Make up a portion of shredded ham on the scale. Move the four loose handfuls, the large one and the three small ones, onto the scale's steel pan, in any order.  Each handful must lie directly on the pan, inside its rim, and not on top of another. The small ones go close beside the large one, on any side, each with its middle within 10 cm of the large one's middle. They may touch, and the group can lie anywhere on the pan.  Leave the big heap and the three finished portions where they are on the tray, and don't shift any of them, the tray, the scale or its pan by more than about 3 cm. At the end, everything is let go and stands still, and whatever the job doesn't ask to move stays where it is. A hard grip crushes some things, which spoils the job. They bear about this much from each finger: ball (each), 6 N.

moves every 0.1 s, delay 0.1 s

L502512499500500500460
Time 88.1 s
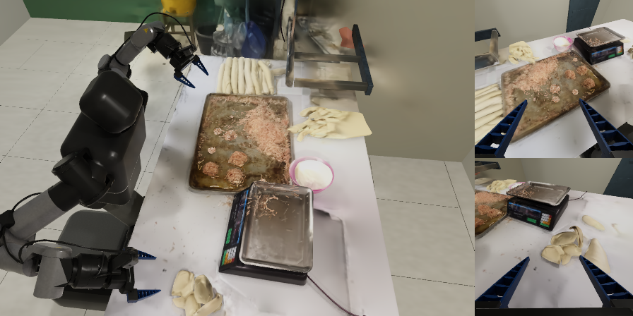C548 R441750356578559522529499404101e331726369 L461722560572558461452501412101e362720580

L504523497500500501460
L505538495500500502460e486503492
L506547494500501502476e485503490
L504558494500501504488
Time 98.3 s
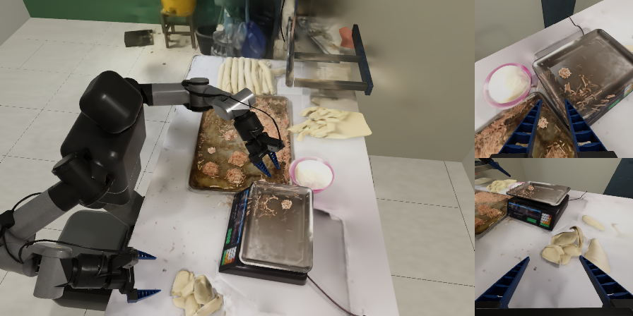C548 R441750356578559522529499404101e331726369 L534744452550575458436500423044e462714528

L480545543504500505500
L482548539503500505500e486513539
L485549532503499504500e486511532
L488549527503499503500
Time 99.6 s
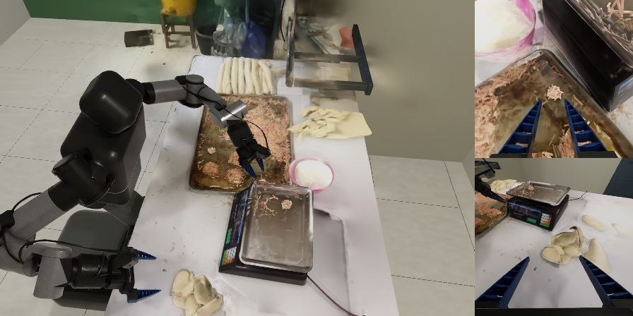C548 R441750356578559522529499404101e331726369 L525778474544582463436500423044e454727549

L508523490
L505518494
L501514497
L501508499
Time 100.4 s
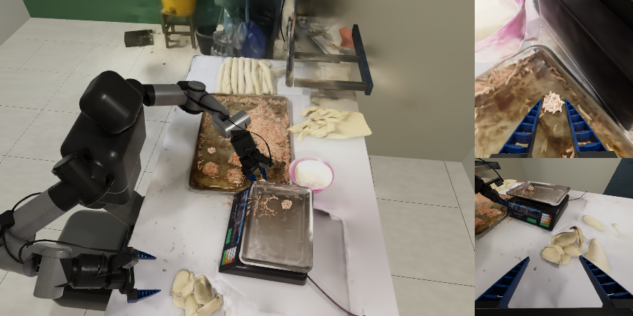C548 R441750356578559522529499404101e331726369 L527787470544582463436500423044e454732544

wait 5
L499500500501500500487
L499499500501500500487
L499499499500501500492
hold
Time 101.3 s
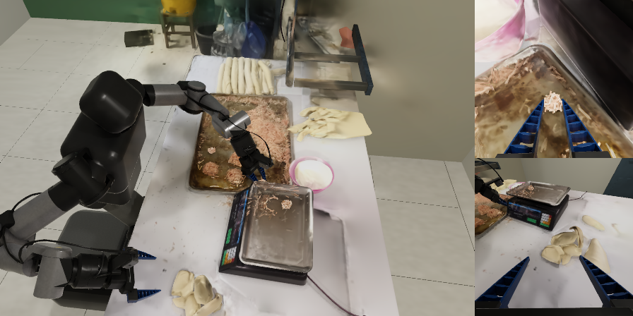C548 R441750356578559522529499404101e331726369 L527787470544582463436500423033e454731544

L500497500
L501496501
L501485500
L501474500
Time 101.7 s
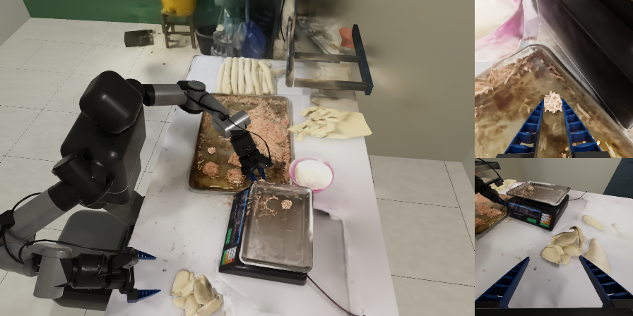C548 R441750356578559522529499404101e331726369 L526787470543582463435500424033e455731545

L503466498
L503466499
L502472499
L502479499
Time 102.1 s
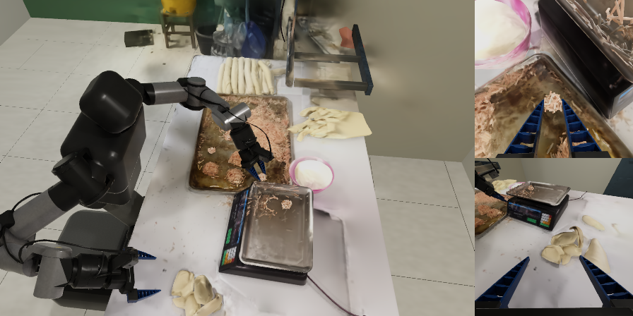C548 R441750356578559522529499404101e331726369 L526777470543582463435500424033e456727545

L502489499
L502493499
L501496499
L502496499
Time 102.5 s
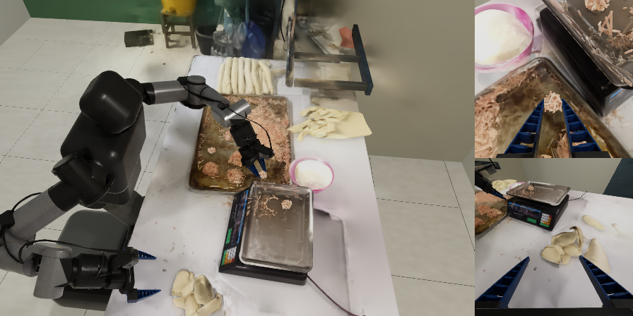C548 R441750356578559522529499404101e331726369 L527773470543582463435500424033e456725545

L502496499
L501496499
L501498500
hold
hold
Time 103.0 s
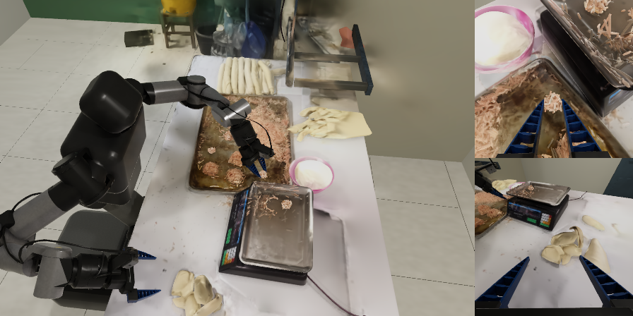C548 R441750356578559522529499404101e331726369 L527772470544582463435500424033e457724544

hold
L500487496
L500476492
L500460483
L500453478
L500446468
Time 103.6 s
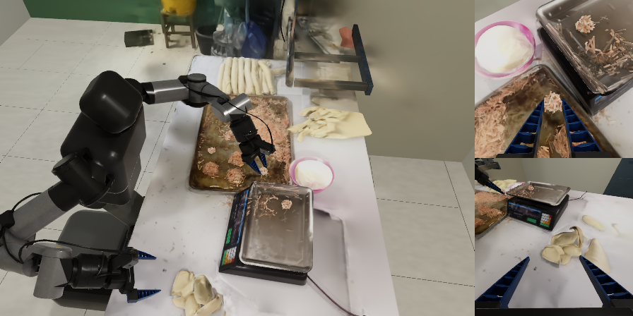C548 R441750356578559522529499404101e331726369 L527761466544582463436500423033e459718540

L499447463e510460466
L498454453e507460458
L500463449
L498498450
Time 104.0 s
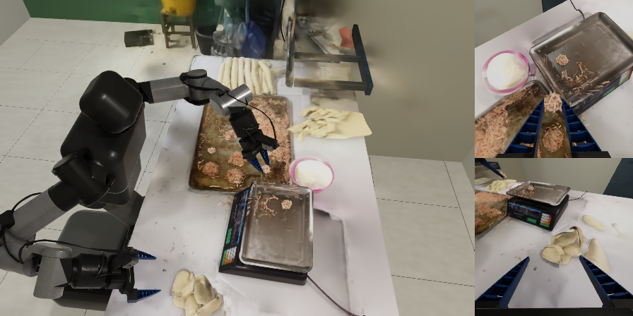C548 R441750356578559522529499404101e331726369 L527742450544582463436499423033e463706527

L498527455
L498546473
L498547486e500517493
L500539497e500512500
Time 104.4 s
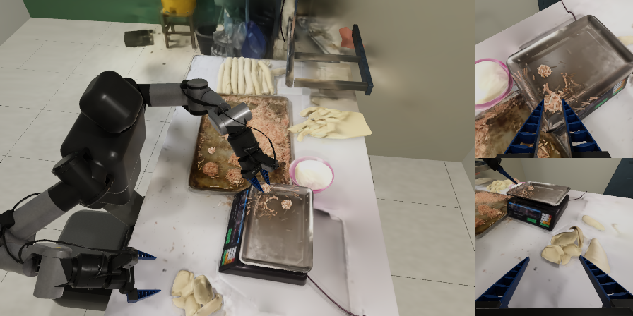C548 R441750356578559522529499404101e331726369 L527751435544581462436500424033e463707514

L499529499
L499516500501500500506
L498509500501500500506
L499503499
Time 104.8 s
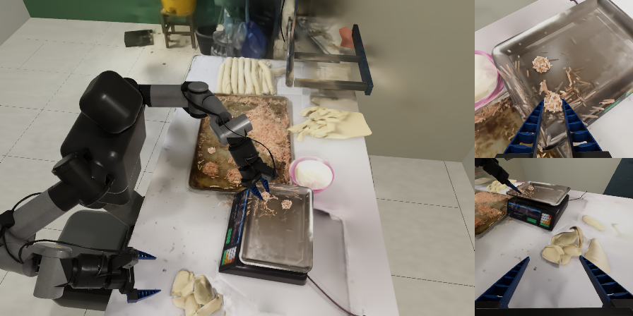C548 R441750356578559522529499404101e331726369 L527760435544582463436500423034e463711515

L499503499
L499502499
L499502500
L499502500
hold
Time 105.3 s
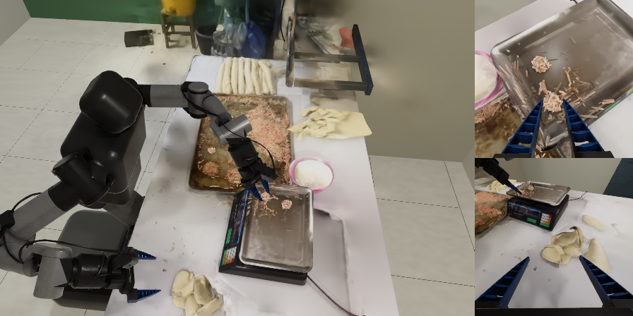C548 R441750356578559522529499404101e331726369 L527760434544582463436501423038e463711514

hold
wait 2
L499488502
L497475505499502500500
L492461516498507498500
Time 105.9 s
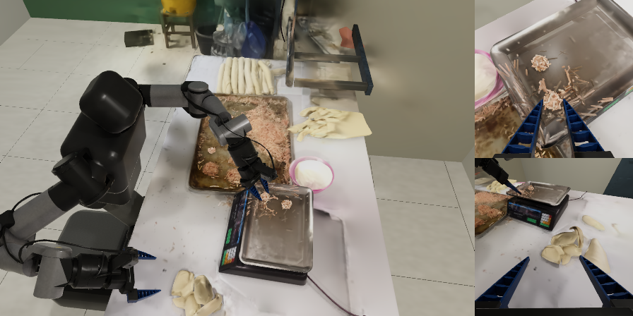C548 R441750356578559522529499404101e331726369 L526758435544582463435500424038e463710517

L486456528497510497500
L479465542497513497500
L473476550497515497500
L470489556496515498506
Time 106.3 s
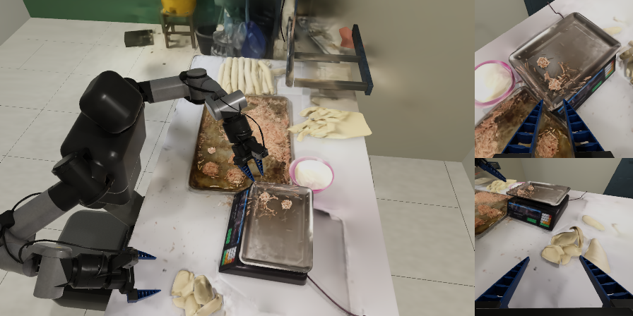C548 R441750356578559522529499404101e331726369 L518743447540579453423500436038e461706533

L469496557496514498506
L470504558496514498500e464506566
L469508557496514498500
L470514557496512499500
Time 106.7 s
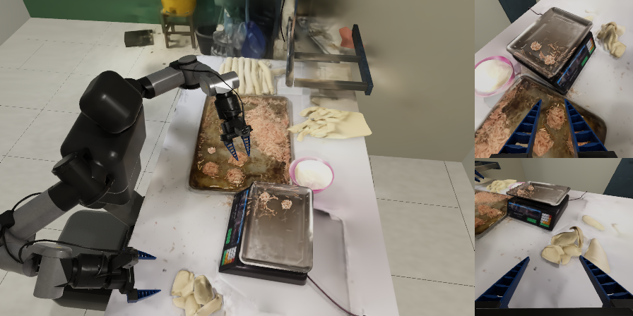C548 R441750356578559522529499404101e331726369 L505742469530574440410500456044e449708560

L470517556496512499500
L470521555496512499500
L470523554496511500500
L470528553497511501500e458507523
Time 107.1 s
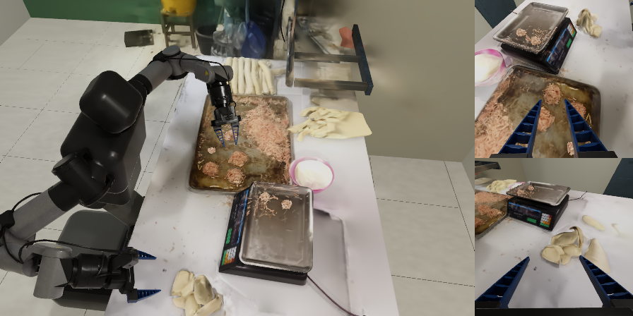C548 R441750356578559522529499404101e331726369 L492749491519570431403501475044e430710578

L472530553497510501500e463511517
L472534550496510501500
L472537548497509501500
L475538541498507502500
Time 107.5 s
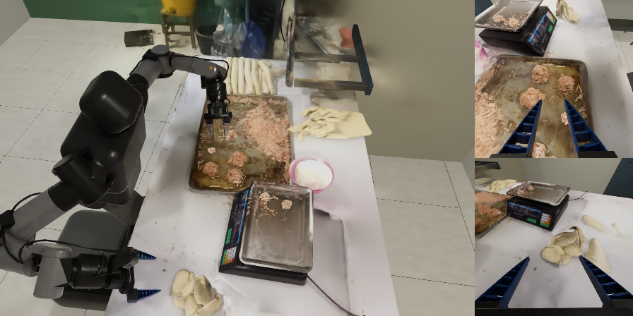C548 R441750356578559522529499404101e331726369 L481760509508566426400502491044e416713584

L478538535498506502500
L485531523498503501500
L490525515
L495513507e496498501
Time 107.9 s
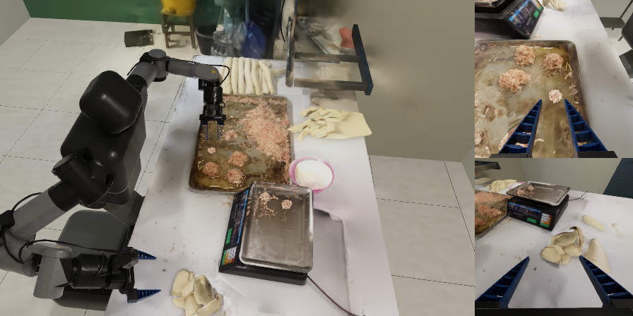C548 R441750356578559522529499404101e331726369 L472776523500564423400500500044e410719586

L499504503e499494501
hold
hold
hold
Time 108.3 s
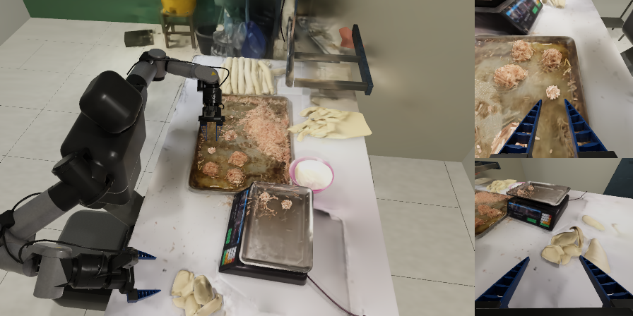C548 R441750356578559522529499404101e331726369 L471778524500564423400500500044e409719586

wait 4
L500506493
L500513486
L498516481
L498516481
L499514487
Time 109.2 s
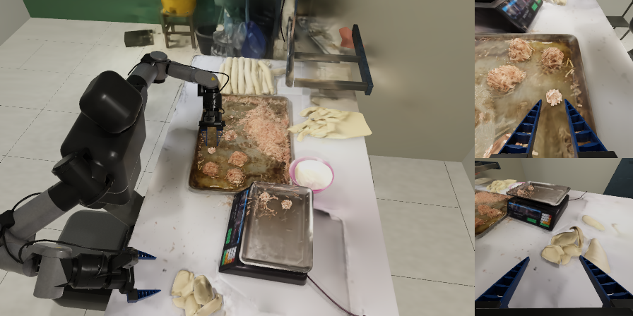C548 R441750356578559522529499404101e331726369 L471783519501565424400500499044e410721585

L499511492
L500507497
L500504499
L500502500
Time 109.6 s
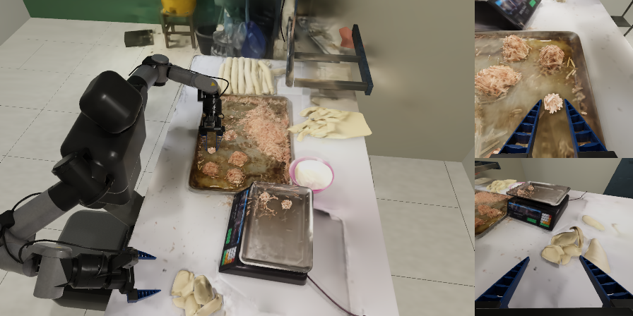C548 R441750356578559522529499404101e331726369 L471787517500564423400500500044e410724585

hold
hold
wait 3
L499501498500500500485
L499501496500500500485
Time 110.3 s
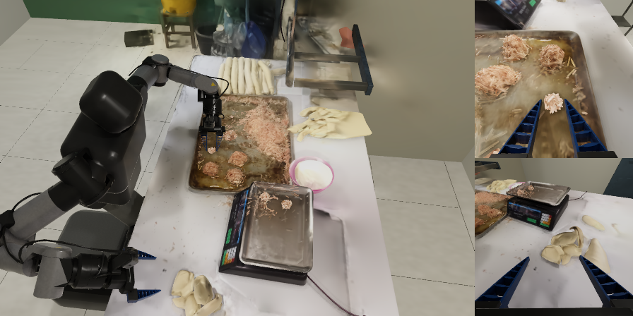C548 R441750356578559522529499404101e331726369 L471787517500564423400500500041e410725585

L499501497500500500491
hold
L499499500
L499497500
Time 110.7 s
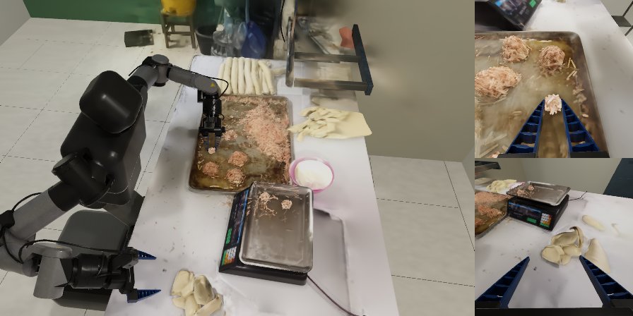C548 R441750356578559522529499404101e331726369 L471787516501564423400500500031e410724585

L499487500
L500476500
L500471501
L499471501
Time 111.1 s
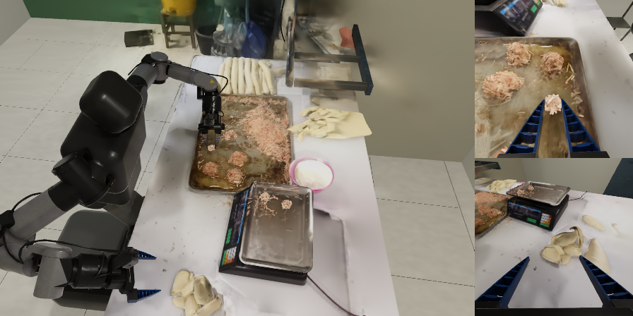C548 R441750356578559522529499404101e331726369 L471781516501564423400500499031e410721585

L499477500
L499484500
L499492500
L499497500
